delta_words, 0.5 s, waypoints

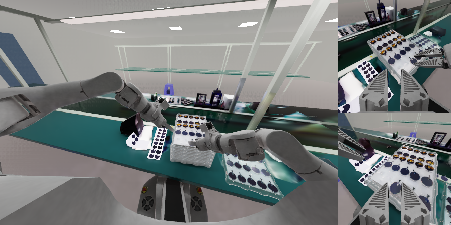R 154 471 438, -26 69 67, 93 1 36, 45. L 6 398 481, 47 80 38, 63 0 -78, 47. Base. Camera 658, 0 51 86, 100 0 0

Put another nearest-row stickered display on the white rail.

R right 2 up 2 away 2 open 1 L left 1 down 1 away 1 tipaway 0 close 1 B500500500
